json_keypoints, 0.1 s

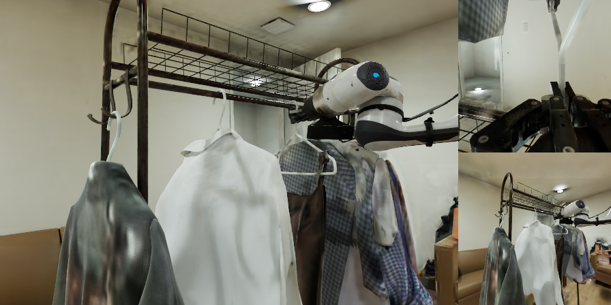R 784 -305 938, 83 -54 -14, 55 84 -1, 8. Camera 335 580 803, 63 -77 4, -77 -64 -2
{"arm": {"points": [684.7, -239.6, 954.4, 776.5, -316.4, 938.1, 791.6, -293.4, 937.9]}}

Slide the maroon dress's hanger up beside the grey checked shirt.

{"arm": {"points": [675.1, -288.2, 959.4, 772.8, -356.7, 943.0, 782.8, -339.4, 943.0]}}
